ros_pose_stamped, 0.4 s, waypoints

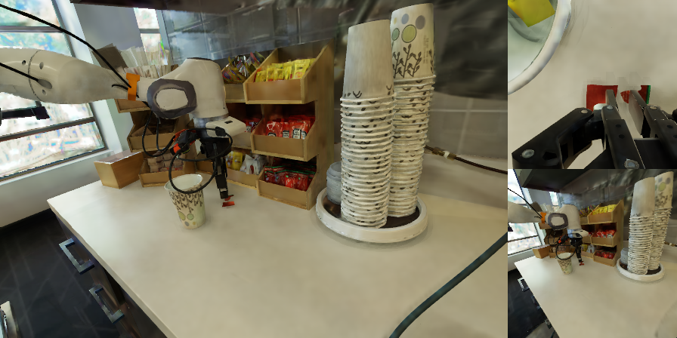R 586 -14 22, -2 0 -100, 65 76 -2, 19. Camera 202 -516 338, 66 64 -38, 66 -74 -12
pose: {position: {x: 0.5856, y: -0.0141, z: 0.0223}, orientation: {x: -0.346, y: -0.938, z: 0.005, w: 0.010}}
gripper: {position: 0.0192}

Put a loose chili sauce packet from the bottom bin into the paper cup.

pose: {position: {x: 0.5922, y: -0.0166, z: 0.0096}, orientation: {x: -0.346, y: -0.938, z: 0.003, w: 0.003}}
gripper: {position: 0.0189}
